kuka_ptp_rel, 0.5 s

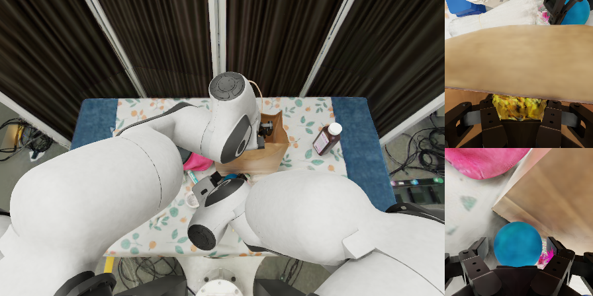R joints 9 18 23 -144 -105 145 47, 422 -34 39, 58 -19 -79, 44 -74 50, 77. L joints -23 18 -9 -119 -9 150 108, 539 -98 168, 13 -23 -96, -4 97 -23, 50. Camera 206 -37 874, 38 4 -92, 4 -100 -3

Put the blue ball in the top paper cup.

R: PTP_REL {A1 0.00, A2 0.00, A3 0.00, A4 0.00, A5 0.04, A6 0.00, A7 -0.07}
R: GRIP(77.0)
L: PTP_REL {A1 0.44, A2 1.52, A3 -0.49, A4 0.22, A5 -1.15, A6 0.97, A7 1.04}
L: GRIP(49.9)
